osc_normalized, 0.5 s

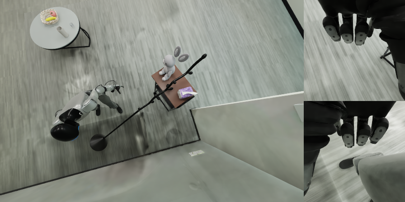R -173 -241 474, 53 26 -81, 74 33 58, 91, tips -27 -51 133, -35 -166 122, -3 -86 84, 11 -90 81, 23 -97 75. L -159 342 553, 70 10 -70, -63 54 -55, 93, tips -9 46 137, -17 165 129, 9 90 84, 21 93 81, 32 98 73. Camera 319 517 1760, -13 8 -99, 51 86 0

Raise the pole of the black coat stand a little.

[0.540, 0.062, -0.046, 0.043, -0.179, 0.512, -1.00, 0.000, 0.000, 0.000, 0.000, 0.000, 0.000, 0.000, 0.000, 0.000, 0.000, 0.000, 0.000, 0.000, 0.000, 0.000, 0.390, 0.019, 0.025, 0.017, -0.284, -0.099, -1.00, 0.000, 0.000, 0.000, 0.000, 0.000, 0.000, 0.000, 0.000, 0.000, 0.000, 0.000, 0.000, 0.000, 0.000, 0.000]
